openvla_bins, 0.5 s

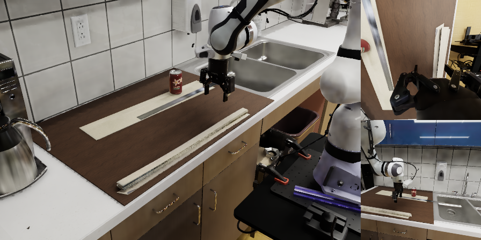R 137 -86 1348, -1 87 49, 73 34 -59, 86. Camera 881, 0 -87 -50

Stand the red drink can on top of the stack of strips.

96 91 161 129 128 127 254
